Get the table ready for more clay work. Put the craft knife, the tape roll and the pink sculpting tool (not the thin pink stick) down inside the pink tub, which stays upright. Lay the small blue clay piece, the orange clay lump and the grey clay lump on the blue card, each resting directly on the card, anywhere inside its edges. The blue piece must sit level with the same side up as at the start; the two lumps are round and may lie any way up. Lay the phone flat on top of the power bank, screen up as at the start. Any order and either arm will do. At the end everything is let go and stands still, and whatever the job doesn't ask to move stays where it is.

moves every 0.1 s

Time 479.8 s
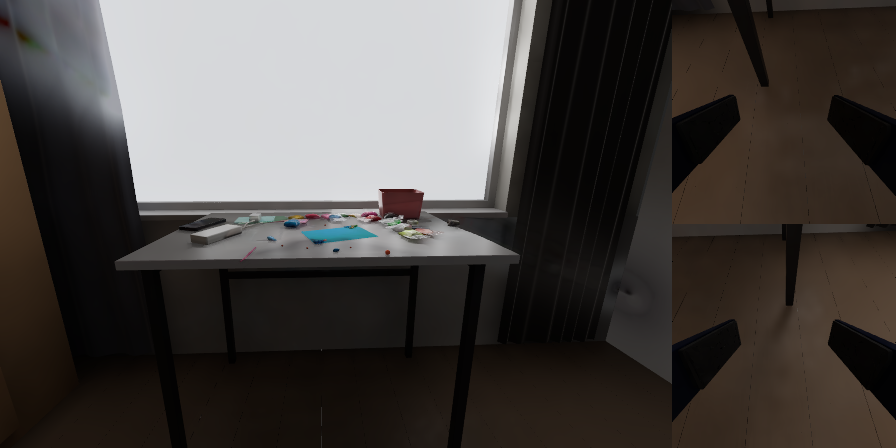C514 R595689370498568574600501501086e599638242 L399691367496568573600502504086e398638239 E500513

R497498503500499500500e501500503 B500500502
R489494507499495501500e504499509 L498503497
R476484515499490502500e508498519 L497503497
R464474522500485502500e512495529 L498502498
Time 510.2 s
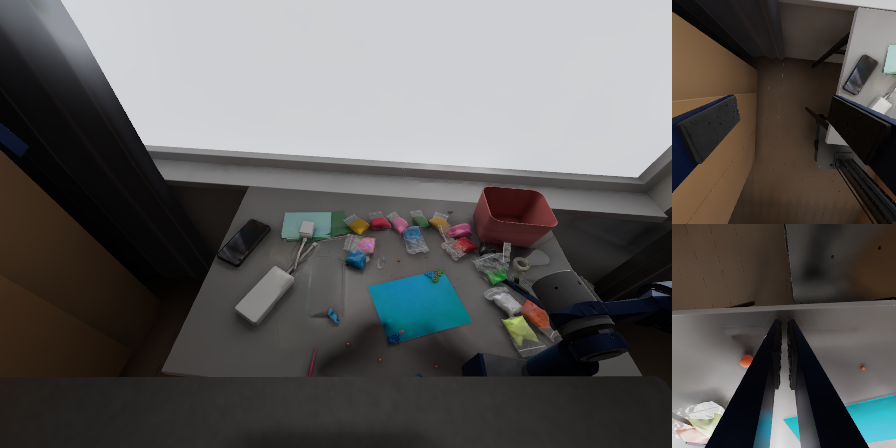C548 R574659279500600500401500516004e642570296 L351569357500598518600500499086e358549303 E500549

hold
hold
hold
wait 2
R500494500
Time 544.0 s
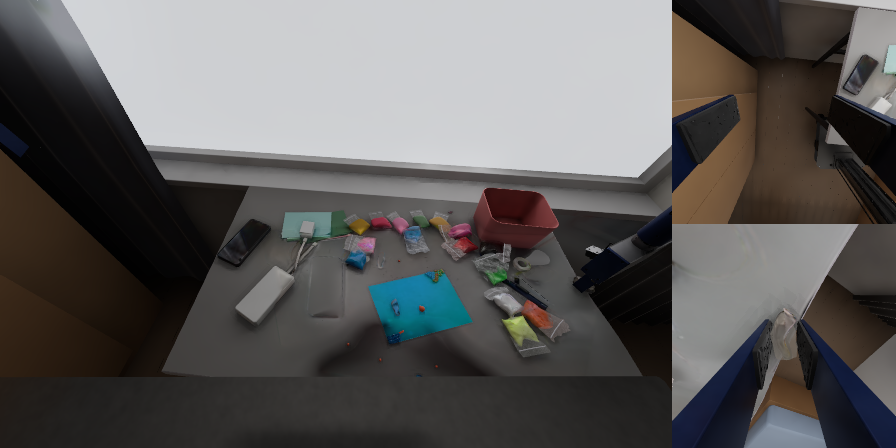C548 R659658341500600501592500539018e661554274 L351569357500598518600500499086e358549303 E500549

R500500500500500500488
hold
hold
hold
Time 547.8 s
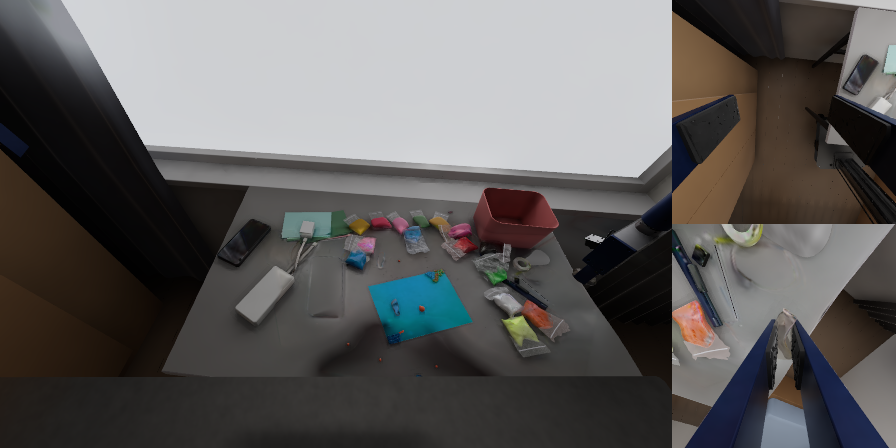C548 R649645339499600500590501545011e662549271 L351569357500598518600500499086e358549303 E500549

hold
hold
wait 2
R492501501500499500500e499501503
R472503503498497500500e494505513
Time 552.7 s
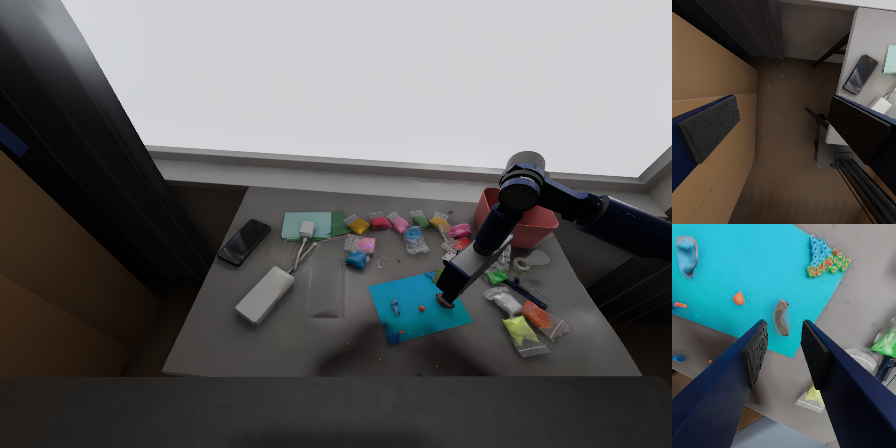C548 R568647329500600499579501562031e634573302 L351569357500598518600500499086e358549303 E500549

hold
R506501502e504499498
R523504506499500500500e515495491
R545507511e528489482
R564508513499500500500e537485473
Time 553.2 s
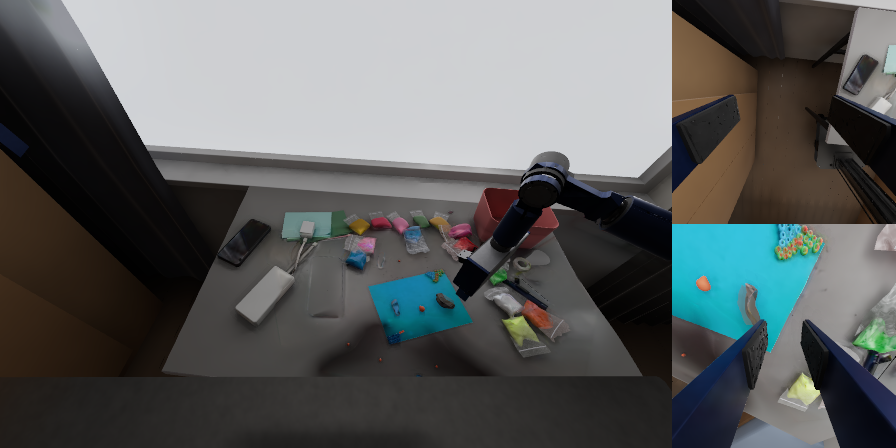C548 R581649332499600498578501563031e641570296 L351569357500598518600500499086e358549303 E500549

R576506513e540481466
R580503510e537480463
R575501507501502500500e532480464
R562499503502502499500e524483469
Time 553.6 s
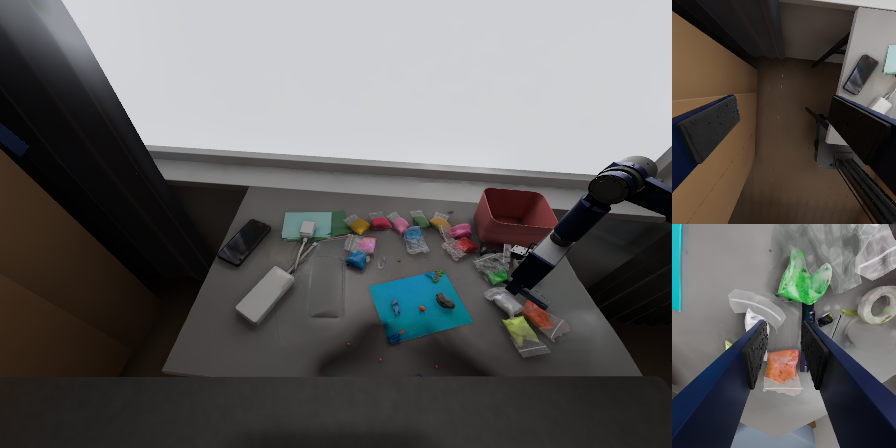C548 R613650336500600499578501562031e656563282 L351569357500598518600500499086e358549303 E500549

R539498500e514490480
R515499500e505496492
R503500500
hold
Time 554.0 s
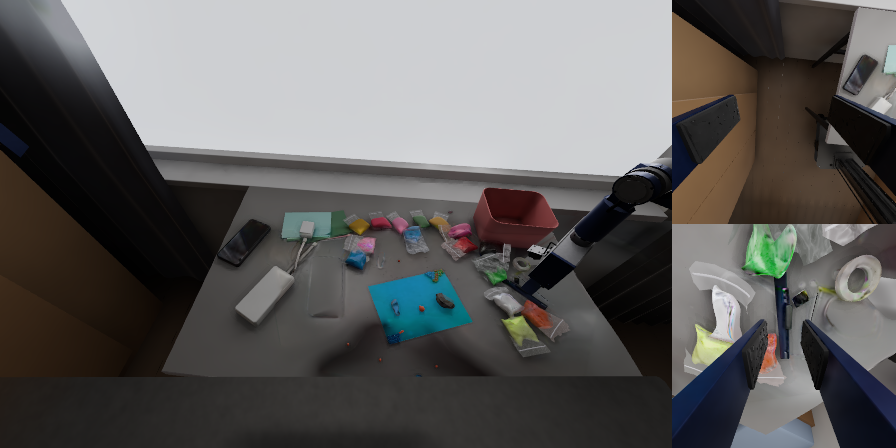C548 R619650336500600500579500561031e658561278 L351569357500598518600500499086e358549303 E500549

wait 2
R500505501
R500511501500499501500
R500513501
R500513500
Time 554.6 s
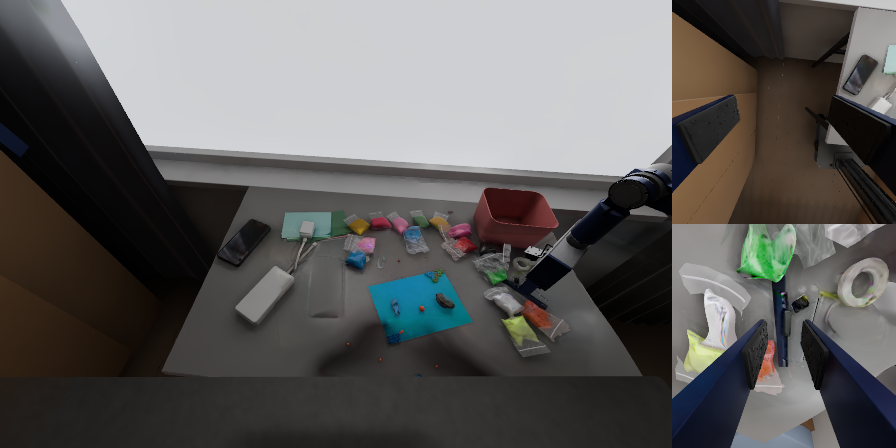C548 R619653337499600501578501562031e658562278 L351569357500598518600500499086e358549303 E500549

R500513500
R500511500
R500509500
R500507500
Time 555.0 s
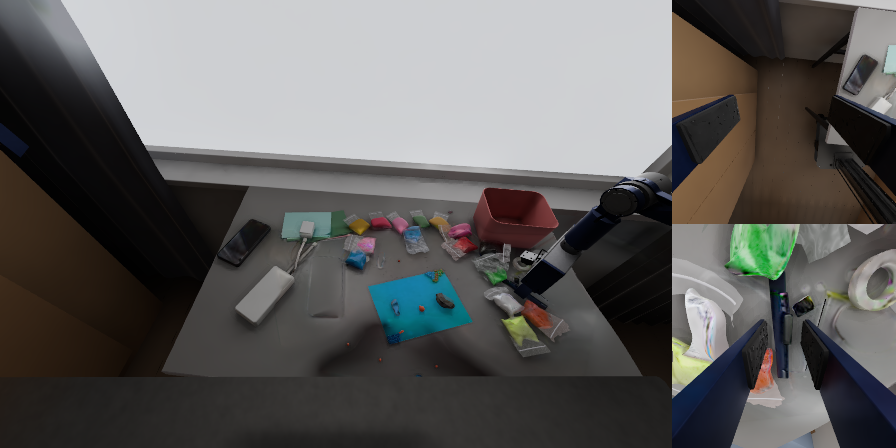C548 R619658337499600500578501562031e658563279 L351569357500598518600500499086e358549303 E500549

R500504499500499500478
R500501499500499500478
R500500500500500500492
R500500500500500500492
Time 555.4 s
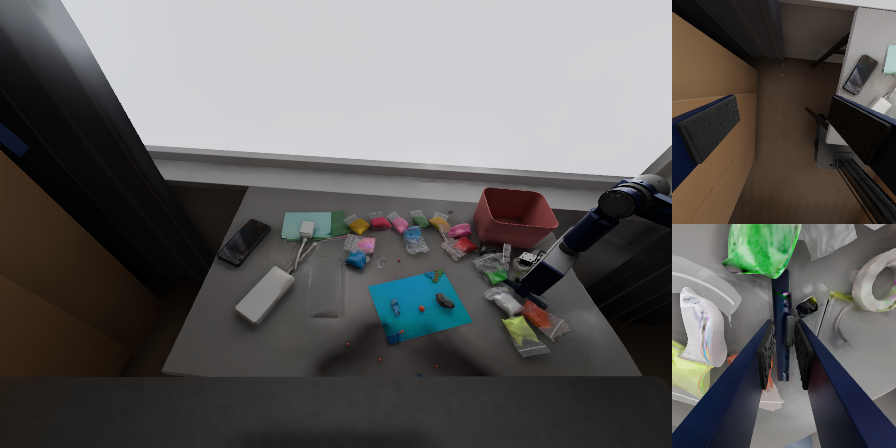C548 R619658337499600500578501563018e658564279 L351569357500598518600500499086e358549303 E500549

R500500500500500500492
R503499501
R507497502
R508496501
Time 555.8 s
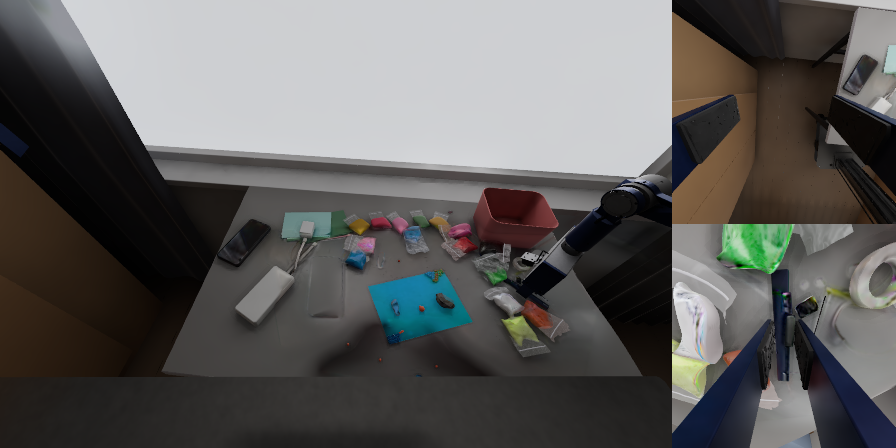C548 R621658337499600500578501563018e658563278 L351569357500598518600500499086e358549303 E500549

R508495500
R506491500
R505487500
R504488500
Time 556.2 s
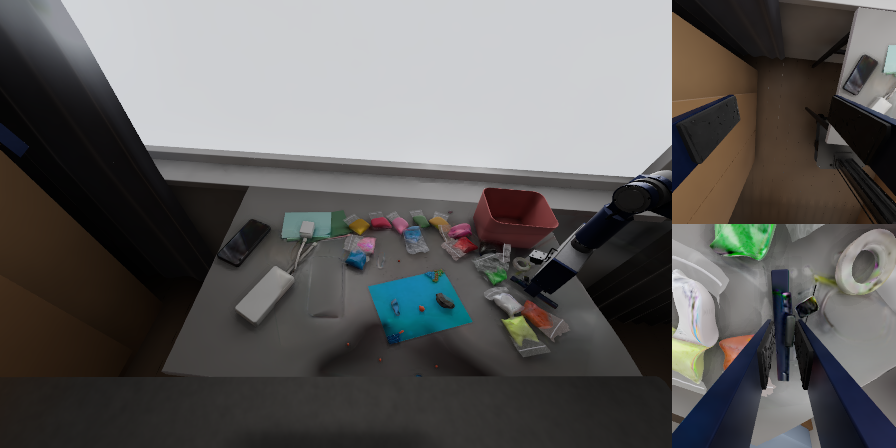C548 R624655336499600500578501563018e659562277 L351569357500598518600500499086e358549303 E500549

R502488499
R501487499
R501486500
R501486500
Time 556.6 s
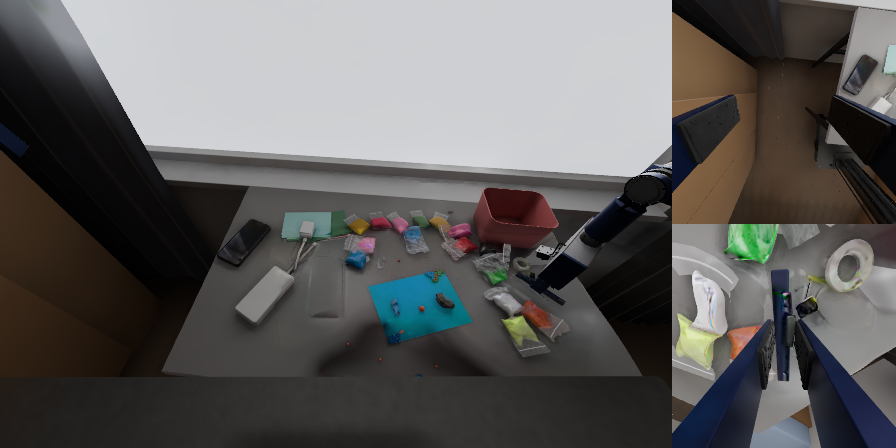C548 R624649336499600500578501563018e660560276 L351569357500598518600500499086e358549303 E500549

R500486500
R500486500
R501487500
R501493500
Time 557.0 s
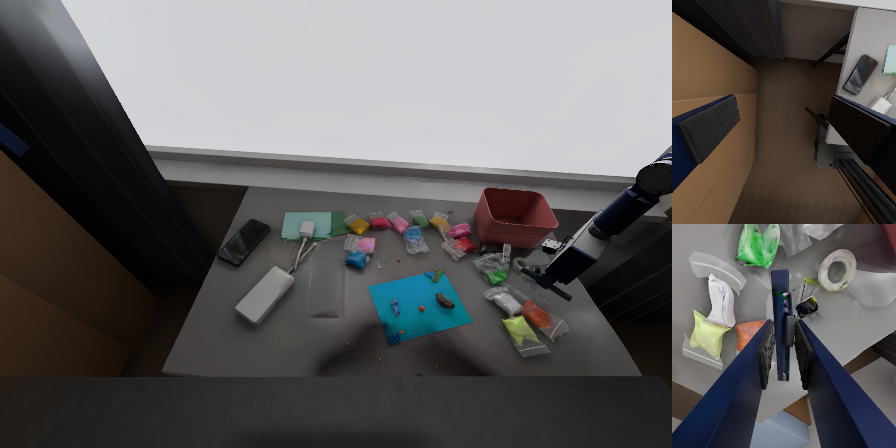C548 R624644336499600500578501563018e660558275 L351569357500598518600500499086e358549303 E500549

hold
hold
hold
R500497504501498500490e499499502
R501489515501493499490e496497509
